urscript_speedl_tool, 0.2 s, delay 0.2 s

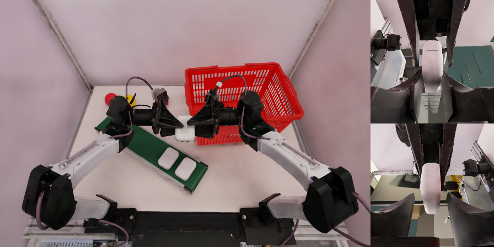R 7 532 352, -100 1 0, 1 100 0, 55. L -28 534 358, 100 -1 0, -1 -100 -1, 27. Camera 872, -2 83 56, 100 2 0

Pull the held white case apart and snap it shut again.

speedl(in_tool([0.000, 0.000, 0.000, 0.00, 0.00, 0.00]), a=5) # right
rq_move(98) # right
speedl(in_tool([0.000, -0.001, 0.001, 0.00, 0.00, 0.00]), a=5) # left
rq_move(255) # left
